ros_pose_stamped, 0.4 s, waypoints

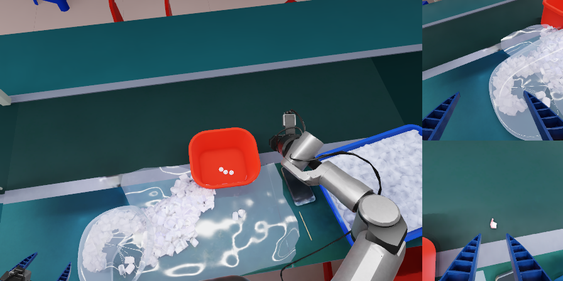R 575 -383 109, 58 -14 -80, -17 -98 5, 38. L 251 418 207, 76 -31 -57, -40 -92 -4, 102. Camera 142 -36 1115, 42 -7 -90, -16 -99 0
right_pose: {position: {x: 0.5751, y: -0.3833, z: 0.1095}, orientation: {x: 0.946, y: -0.071, z: 0.313, w: 0.052}}
right_gripper: {position: 0.0383}
left_pose: {position: {x: 0.2515, y: 0.4175, z: 0.2065}, orientation: {x: 0.865, y: -0.191, z: 0.457, w: 0.076}}
left_gripper: {position: 0.1020}

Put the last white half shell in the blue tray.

right_pose: {position: {x: 0.4395, y: -0.3340, z: 0.1761}, orientation: {x: 0.959, y: 0.153, z: 0.234, w: 0.042}}
right_gripper: {position: 0.0396}
left_gripper: {position: 0.1022}
